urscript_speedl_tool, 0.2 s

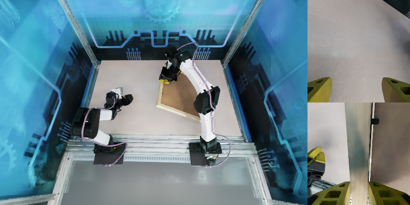R 43 729 561, -45 89 6, 88 45 -13, 17. L -204 875 536, 43 48 76, 84 -53 -14, 55. Camera 955, -2 87 49, 100 2 0

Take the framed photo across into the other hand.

speedl(in_tool([-0.033, -0.055, -0.091, 0.28, 0.03, 0.04]), a=5) # right
rq_move(255) # right
speedl(in_tool([-0.017, 0.031, 0.005, -0.17, -0.11, -0.12]), a=5) # left
rq_move(105) # left
